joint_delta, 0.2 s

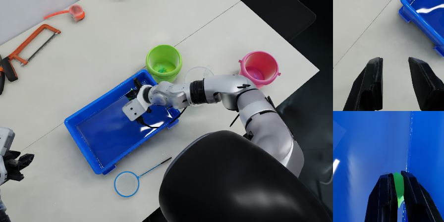R joints -62 -37 72 19 4 21 13, 383 -52 37, 61 38 -70, 74 2 67, 12. L joints -87 69 -63 34 -28 38 -71, 368 247 189, 31 -32 -89, -78 -62 -5, 31. Camera 96 39 726, 24 -21 -95, -66 -75 0

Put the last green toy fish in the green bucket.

R478398466289538613533493
